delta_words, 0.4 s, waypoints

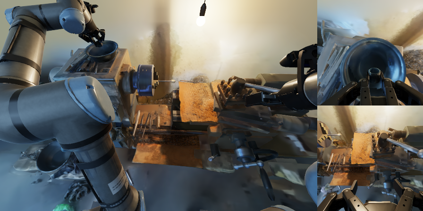R 326 335 261, 3 87 49, 100 0 -6, 88. L -361 352 739, -6 91 42, 99 0 14, 28. Camera 748, -2 79 62, 100 3 0

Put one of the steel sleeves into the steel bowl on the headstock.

L left 5 down 29 away 22 tipaway 0 close 28
